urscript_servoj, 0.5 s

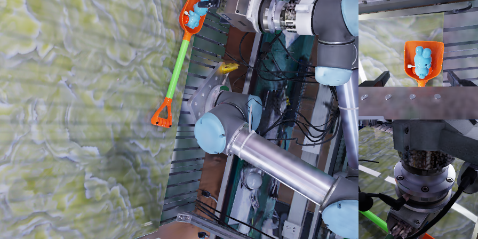R joints -64 -109 122 -103 -90 32, 251 -255 95, 0 1 -100, -100 10 0, 107. Camera 1079 -50 634, -81 10 -57, -58 -18 79
servoj([-1.1176, -1.8952, 2.1340, -1.8016, -1.5685, 0.5556])
rq_move(0)

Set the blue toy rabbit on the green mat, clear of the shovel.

servoj([-1.1358, -1.8979, 2.1491, -1.8189, -1.5663, 0.5517])
rq_move(66)
